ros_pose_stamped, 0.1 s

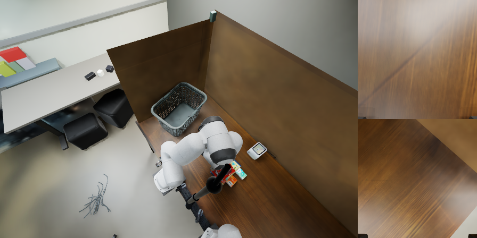R 246 -537 422, 0 0 -100, -75 -66 0, 78. L 349 119 26, -3 -2 -100, 99 14 -4, 78. Camera -80 52 1201, 29 43 -85, 83 -56 0
right_pose: {position: {x: 0.2463, y: -0.5371, z: 0.4217}, orientation: {x: 0.911, y: -0.412, z: -0.001, w: 0.001}}
right_gripper: {position: 0.0780}
left_pose: {position: {x: 0.3490, y: 0.1194, z: 0.0255}, orientation: {x: -0.657, y: -0.754, z: 0.019, w: 0.006}}
left_gripper: {position: 0.0777}

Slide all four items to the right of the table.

right_pose: {position: {x: 0.2460, y: -0.5369, z: 0.4218}, orientation: {x: 0.911, y: -0.412, z: -0.001, w: 0.001}}
left_pose: {position: {x: 0.3595, y: 0.0804, z: 0.0224}, orientation: {x: -0.650, y: -0.759, z: 0.031, w: 0.006}}
left_gripper: {position: 0.0780}
